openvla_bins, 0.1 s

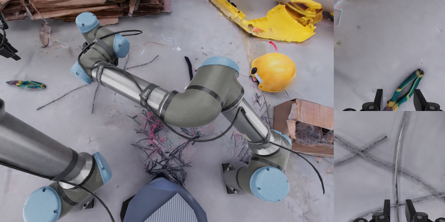R -301 -215 795, -6 32 94, 49 -82 31, 23. L -702 -263 654, -6 33 94, 54 80 -24, 44. Camera 758, 6 -32 -94

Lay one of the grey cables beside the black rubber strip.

127 129 131 128 128 128 68 128 128 128 128 128 128 127
